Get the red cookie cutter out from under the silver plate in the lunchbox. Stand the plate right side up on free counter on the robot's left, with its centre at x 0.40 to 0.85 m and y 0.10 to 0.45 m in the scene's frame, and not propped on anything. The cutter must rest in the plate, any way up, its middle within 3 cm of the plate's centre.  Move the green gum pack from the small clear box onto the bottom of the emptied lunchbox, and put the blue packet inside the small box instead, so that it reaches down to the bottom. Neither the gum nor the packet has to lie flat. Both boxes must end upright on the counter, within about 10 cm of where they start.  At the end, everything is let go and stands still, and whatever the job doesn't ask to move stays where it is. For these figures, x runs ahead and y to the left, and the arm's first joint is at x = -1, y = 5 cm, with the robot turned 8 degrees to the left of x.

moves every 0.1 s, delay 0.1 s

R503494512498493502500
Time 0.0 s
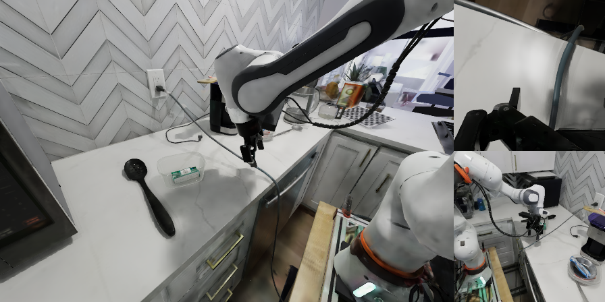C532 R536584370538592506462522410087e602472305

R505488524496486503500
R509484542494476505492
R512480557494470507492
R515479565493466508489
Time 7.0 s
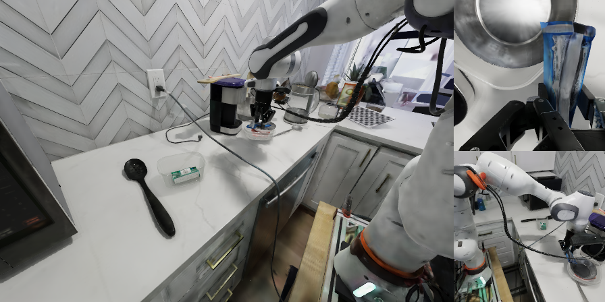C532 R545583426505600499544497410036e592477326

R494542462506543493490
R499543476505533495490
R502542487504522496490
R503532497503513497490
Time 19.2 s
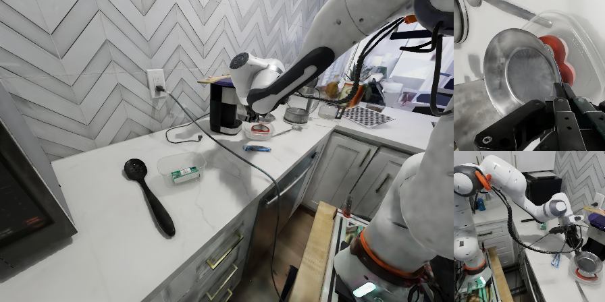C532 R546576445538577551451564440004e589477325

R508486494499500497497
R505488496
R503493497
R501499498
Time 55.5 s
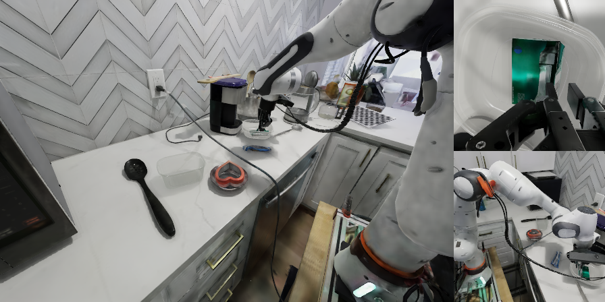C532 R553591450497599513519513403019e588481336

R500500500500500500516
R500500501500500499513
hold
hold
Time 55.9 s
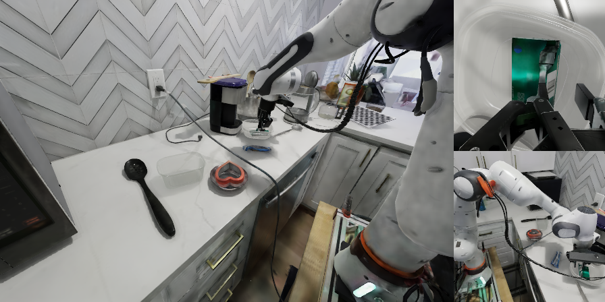C532 R553591450497599513519513403035e588481336

hold
hold
hold
hold
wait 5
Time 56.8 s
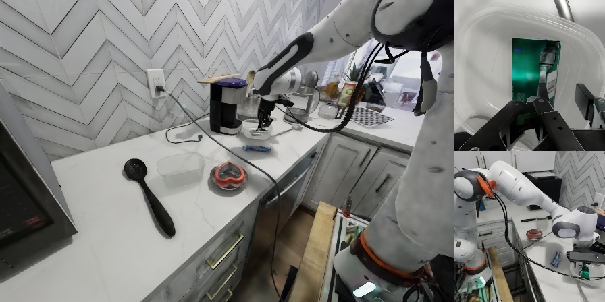C532 R553591450498599513520513403035e588481336

hold
hold
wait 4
R500489499
R500477498499501501500
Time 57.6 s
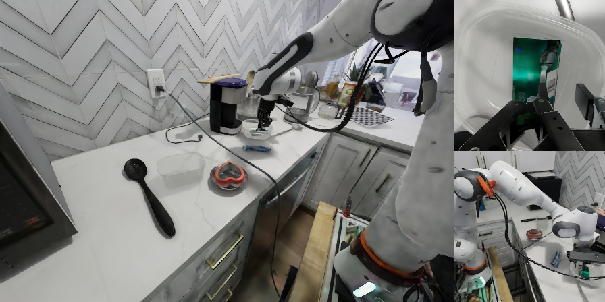C532 R553591450498599514520514403035e589481335

R498470487497502503509
R497466475496504505509
R493471452493505507519
R489478432491507509512
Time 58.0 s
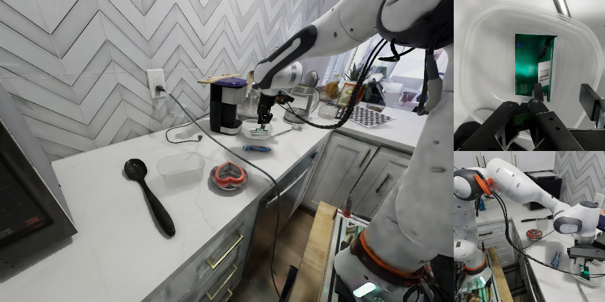C532 R552584448497599511516511402047e591479332

R487490418490507511515
R485499411490508512506
R488508421491506511505
R491513434492505510500
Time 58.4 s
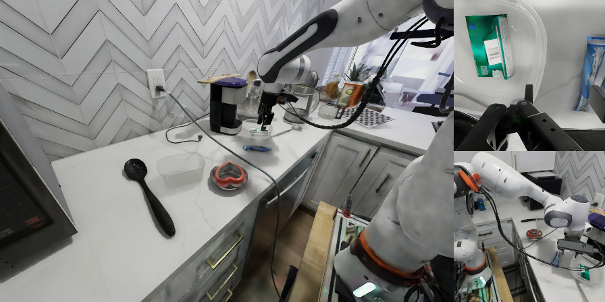C532 R548582429490599502509503400062e597476324

R495510456495504508500
R497506474498503506500
R498501486500502505500
R497499491501501505500
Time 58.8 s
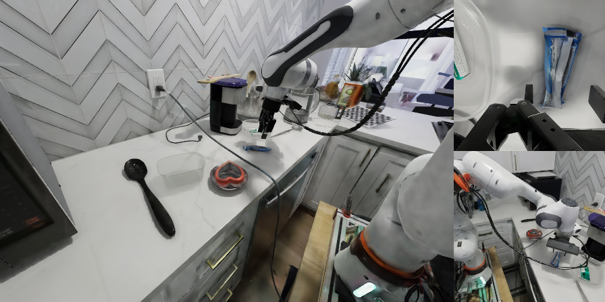C532 R547585419487599497506498400062e601474319

R496498493502501505500
R496498494502501504500
R497498494502500503500
R499498495
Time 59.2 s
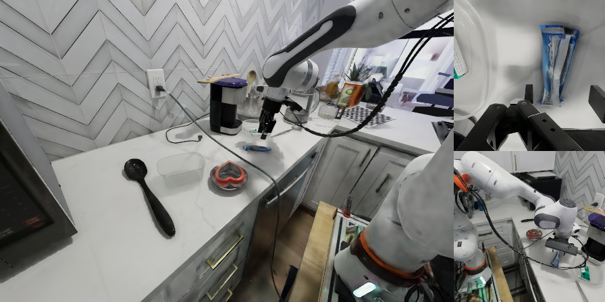C532 R547585418484599499505499400062e602474318

R500499497
hold
hold
R500501502
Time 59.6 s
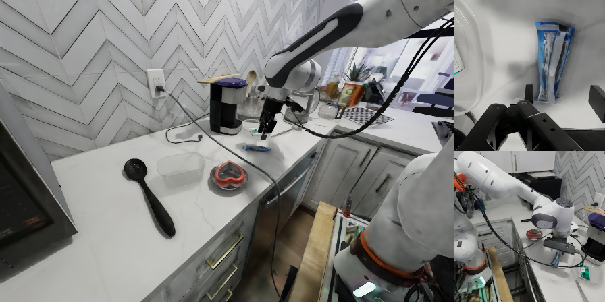C532 R546584417483599499505500400062e603473317

R500501503
R500501503
R500501503
R500501503
R500501503
R500501503
R500501503
R500501503
R500501502
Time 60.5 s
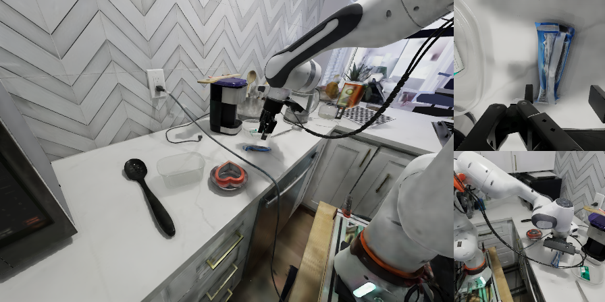C532 R547585417483599499505500400062e603473317

R499500502
hold
hold
hold
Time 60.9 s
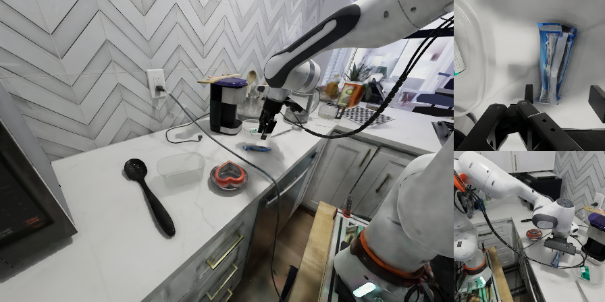C532 R546585418484599499505500400062e603474317

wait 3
R503510499
R506520499499501500500
R508530499
R510538499500502500500
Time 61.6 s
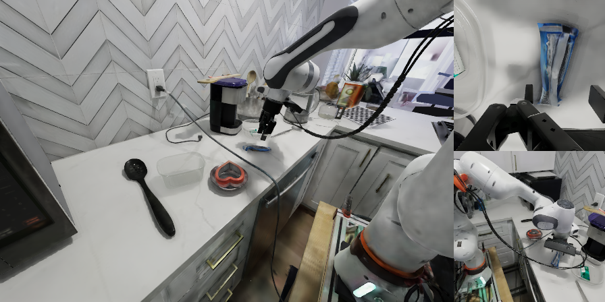C532 R547588418483599499505499400062e601474319

R508538499
R506535498
R504526498
R503519498
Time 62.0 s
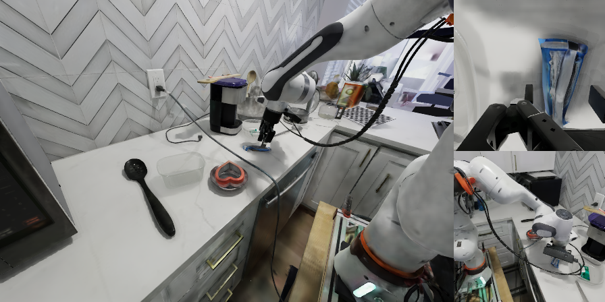C532 R548598418484599498503499400062e598475322

R502511498
R501505498
R501502497
R501501497
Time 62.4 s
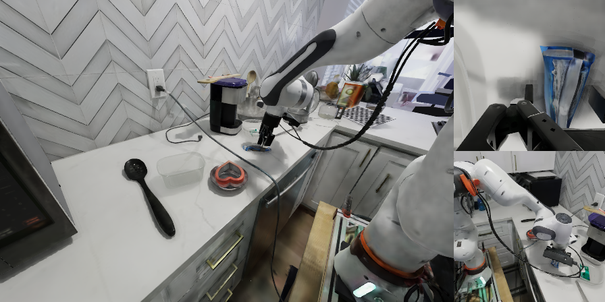C532 R549601418484599498503499400062e597476324

R501501497
R501501497
R501501497
R501500497
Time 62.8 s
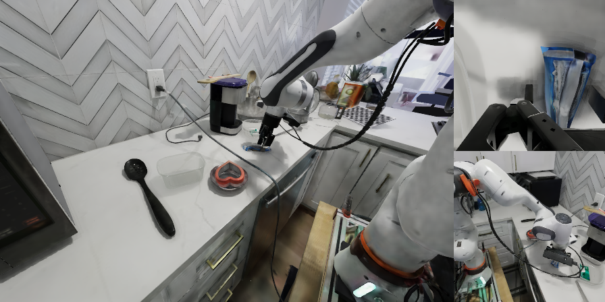C532 R549601418484599499503499400062e597476324

R500499497
R499498497
R499497498
R500497498
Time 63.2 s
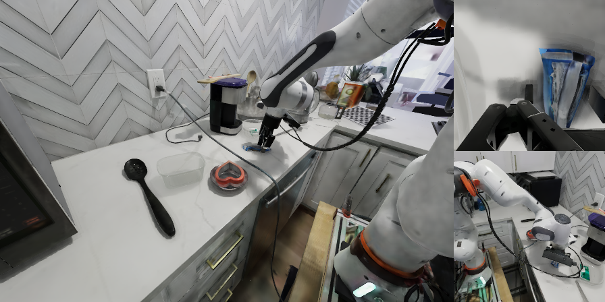C532 R549601418484599499504500400062e597475323

R501498499
hold
hold
hold
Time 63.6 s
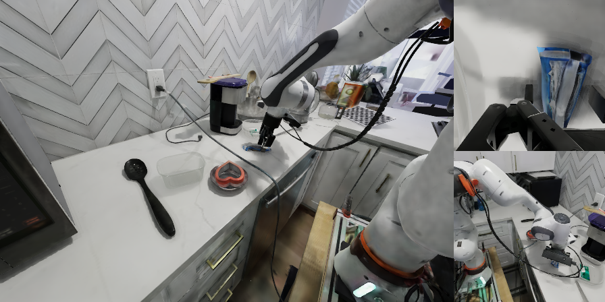C532 R549601418483599499503500400062e597475323

hold
hold
R500500501500500500460
R500500501500500500460
R500500501500500500460
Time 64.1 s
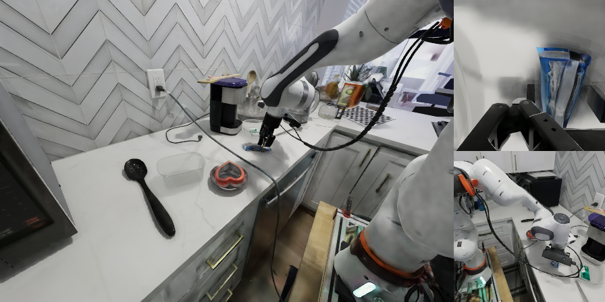C532 R549601417483599499503500400048e598475323

R500500501500500500460
R500500501500500500462
R500500501500500500465
R500500501500500500465
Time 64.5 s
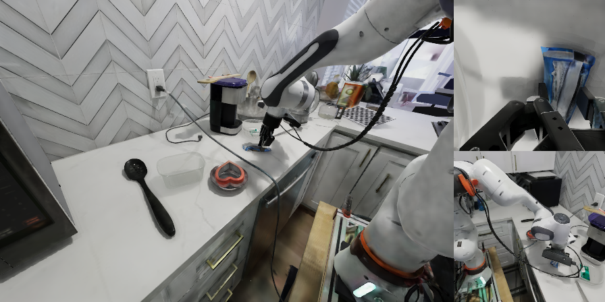C532 R549601417483599499503500400035e598475322

R500500501500500500465
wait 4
R499488500
R499475500
R494459492500497497490
R491447483500495494490
R480443466501493490490
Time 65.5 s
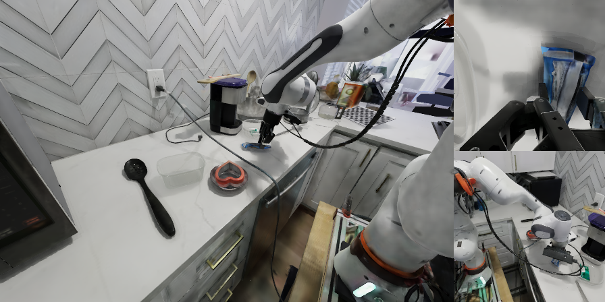C532 R548594418484599500506501400035e600474319

R469443452502492488490
R459451442502492487490
R454458439503492486490
R452466441503492485490
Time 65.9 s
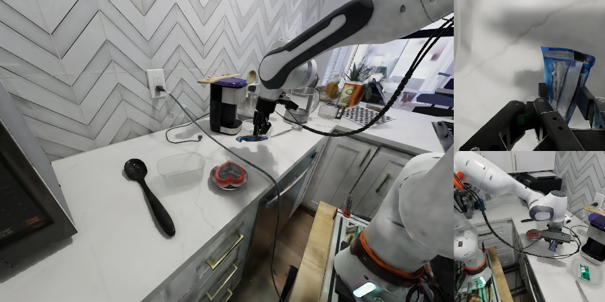C532 R535579403493600501517502402035e605473311

R450471445504492485490
R447476450504492484490
R445479454505493484490
R441483458505493484490
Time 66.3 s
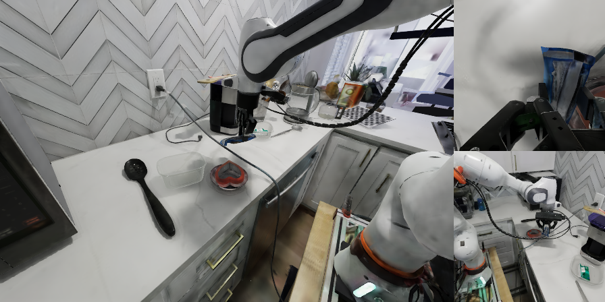C532 R518571385504600504529503404035e603473308

R437486462505493484490
R432491467505493483490
R428494470505493483490
R426499475505493483490
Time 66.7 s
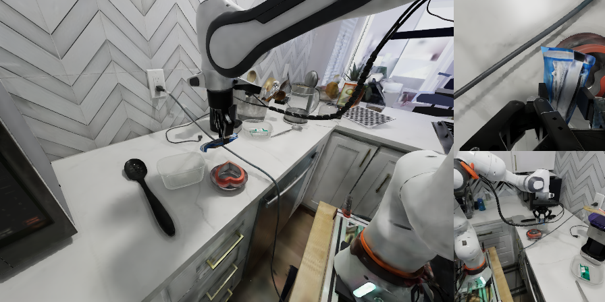C532 R496567369517598510541502409035e591475311

R425504479505494484490
R437510487505496486490
R448514494504497488490
R467511501504500491490
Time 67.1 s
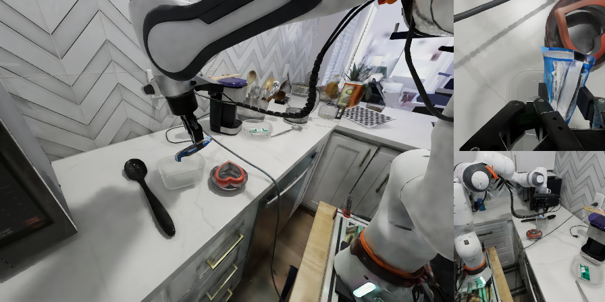C532 R479570362526596514549499413035e576480316

R482505506503502494490
R492499507503503496490
R498495507503503497490
R501494505503503497490
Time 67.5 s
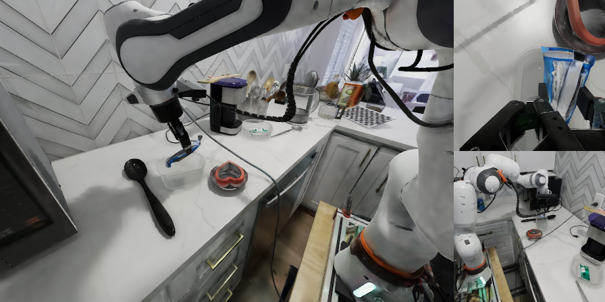C532 R475572363528595514549499413035e569483318

R502495505503503497490
R501498503503502498490
hold
R499502501
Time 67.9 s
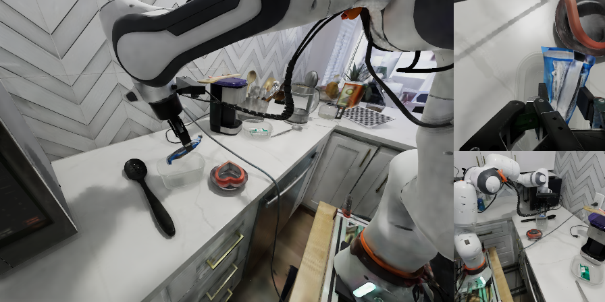C532 R476570364530594516547500412035e569484319

hold
hold
hold
hold
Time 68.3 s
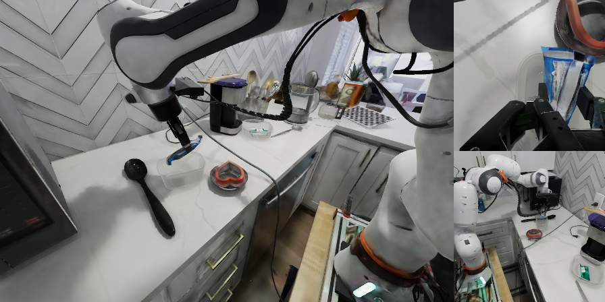C532 R475571364530594516547500412035e568484319

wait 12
R502512499
R502525499
R501537499
R499544500
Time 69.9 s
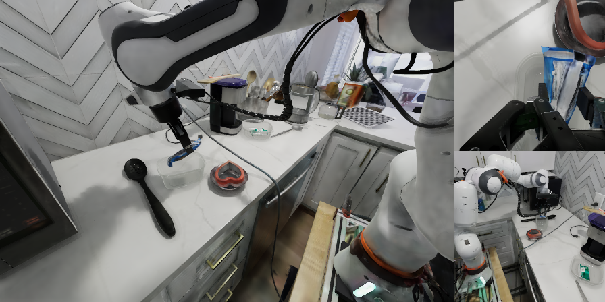C532 R476574363531594516547499412035e568485319

R497547501
R496546503
R496538503
R496531503
